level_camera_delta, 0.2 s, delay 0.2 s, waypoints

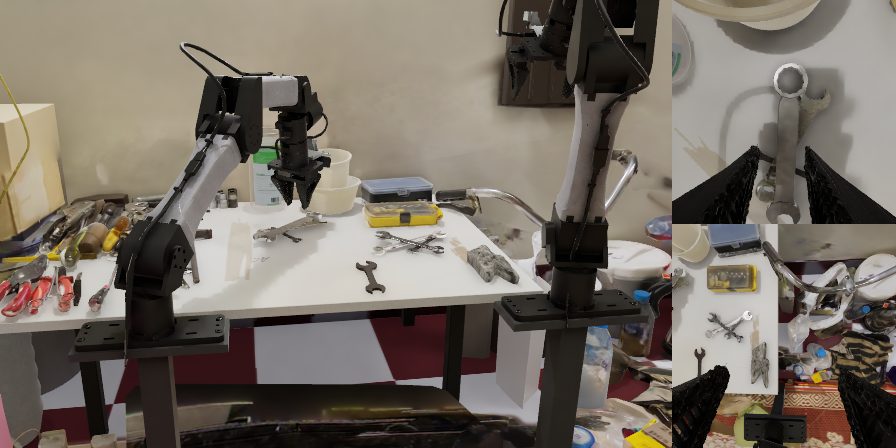R 365 146 1178, -8 90 43, 99 3 12, 94. L -84 395 1335, 2 98 20, 85 8 -52, 41. Camera 456, 0 32 95, 100 0 0

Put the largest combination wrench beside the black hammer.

R500500500 L495504496497499500501
